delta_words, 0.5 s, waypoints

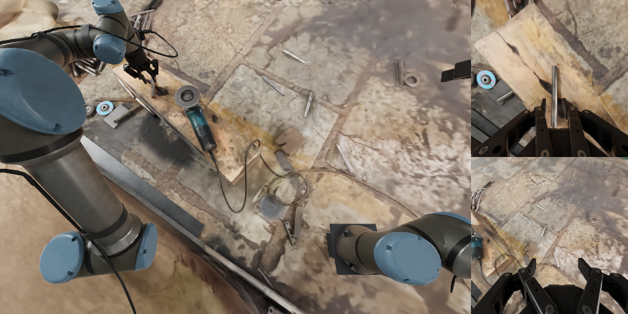R 475 332 292, -1 88 47, 100 0 3, 88. L -380 700 602, 0 100 0, 98 0 20, 38. Camera 873, 0 94 33, 100 0 0

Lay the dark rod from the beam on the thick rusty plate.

L down 15 away 1 tipaway 0 open 1
